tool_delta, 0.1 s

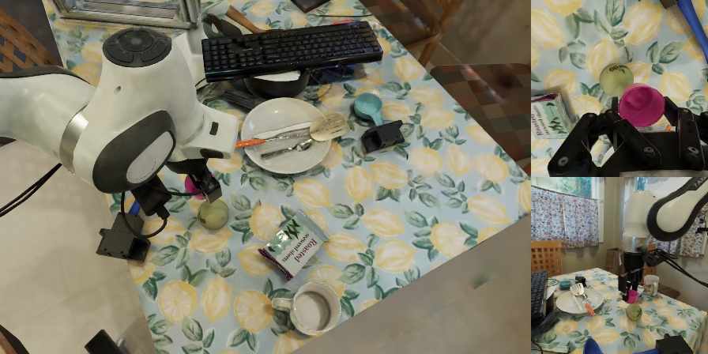R -123 595 283, 2 100 0, -62 1 79, 58. Camera 717, 0 89 45, 100 0 0

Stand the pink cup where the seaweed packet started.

R480540507499502501459
